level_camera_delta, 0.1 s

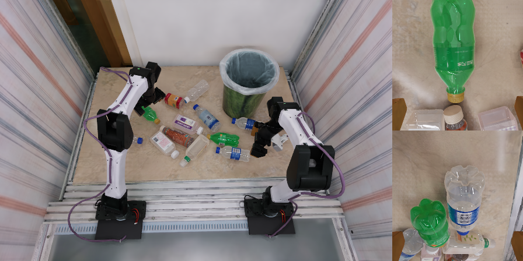R 244 851 412, -36 93 -6, -22 -14 -96, 93. L -216 848 605, -12 98 13, 70 -1 71, 93. Camera 969, 0 87 49, 100 0 0

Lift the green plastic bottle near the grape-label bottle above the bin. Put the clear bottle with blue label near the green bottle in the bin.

R497499489495500501500 L498501496497499501500
